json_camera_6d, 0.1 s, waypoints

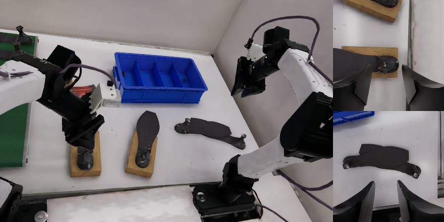R 242 -66 902, -31 22 93, 95 14 28, 36. L -193 65 688, 50 53 69, 28 65 -70, 48. Camera 715, 30 -65 -69
{"right": {"position": [0.242, -0.066, 0.902], "rotation": [0.065, -0.966, 0.250, 0.949, 0.137, 0.284], "gripper": 0.036}, "left": {"position": [-0.193, 0.065, 0.688], "rotation": [0.820, -0.544, -0.178, 0.281, 0.655, -0.702], "gripper": 0.048}}

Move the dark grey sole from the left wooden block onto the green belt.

{"right": {"position": [0.242, -0.066, 0.901], "rotation": [0.064, -0.965, 0.254, 0.949, 0.138, 0.284], "gripper": 0.036}, "left": {"position": [-0.192, 0.068, 0.689], "rotation": [0.817, -0.551, -0.171, 0.282, 0.640, -0.715], "gripper": 0.048}}
